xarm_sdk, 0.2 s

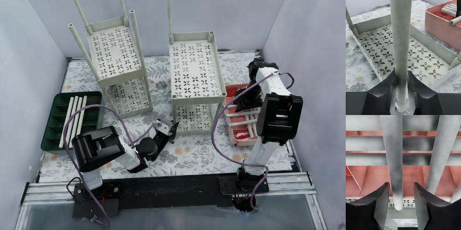R 329 -323 93, -1 1 -100, -100 -4 1, 34. L 251 -33 118, 82 -57 6, -57 -82 0, 15. Camera -173 -25 929, 49 0 -87, -4 -100 -2
right.set_servo_cartesian([329.4, -322.8, 93.3, 179.4, 0.4, -87.7])
right.set_gripper_position(325)
left.set_servo_cartesian([250.9, -32.5, 118.0, 1.5, -86.5, 143.8])
left.set_gripper_position(142)

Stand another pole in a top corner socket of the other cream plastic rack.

right.set_servo_cartesian([336.0, -322.1, 86.8, 180.5, 0.3, -87.7])
right.set_gripper_position(328)
left.set_servo_cartesian([253.2, -30.6, 117.1, -1.3, -87.1, 147.4])
left.set_gripper_position(0)
